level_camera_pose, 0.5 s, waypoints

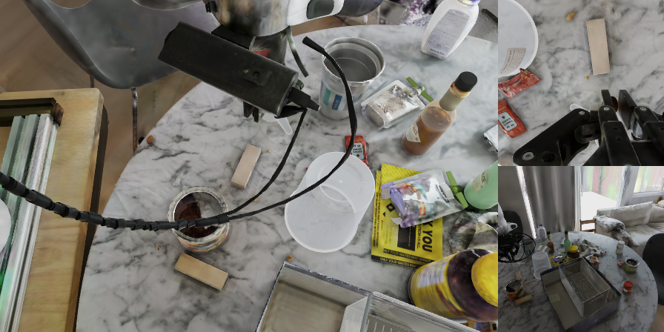R 9 439 310, 1 100 -7, -86 4 52, 10. Camera 549, 0 90 45, 100 0 0
R502610328501600493414504552010

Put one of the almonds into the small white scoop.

R510617344500600499417501556000
